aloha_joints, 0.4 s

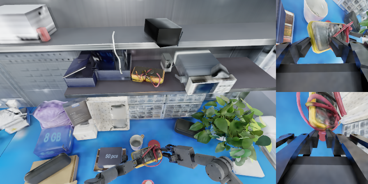R joints 84 -94 -99 -99 -154 -51 83, 426 -151 104, 43 55 -71, 74 23 63, 17. L joints 80 94 -19 -91 23 65 -108, 372 16 114, 47 -43 -77, 5 -86 51, 51. Torso joints 111. Base. Camera 104 4 926, 72 0 -70, -1 -100 -1
[1.390, 1.649, -0.333, -1.597, 0.397, 1.135, -1.884, 0.68, 1.459, -1.636, -1.732, -1.733, -2.690, -0.883, 1.442, 0.23, 0.111, 0.000, 0.000, 0.000]

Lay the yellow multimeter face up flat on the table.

[1.412, 1.637, -0.293, -1.557, 0.444, 1.098, -1.951, 0.67, 1.429, -1.647, -1.752, -1.688, -2.692, -0.811, 1.416, 0.23, 0.111, 0.000, 0.000, 0.000]
